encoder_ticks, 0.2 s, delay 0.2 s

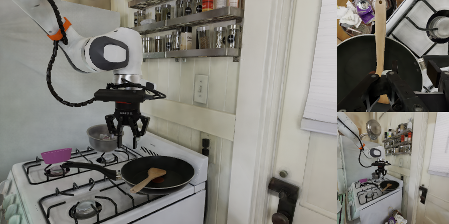R joints 15 -15 -18 -146 -10 130 -37, 426 -30 216, -3 -4 -100, -64 76 -1, 46. Camera 77 -629 456, 64 75 -19, 76 -65 4
2222,1881,1841,389,1937,3528,1632,46

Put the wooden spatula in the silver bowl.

2184,1843,1775,328,1947,3598,1554,46
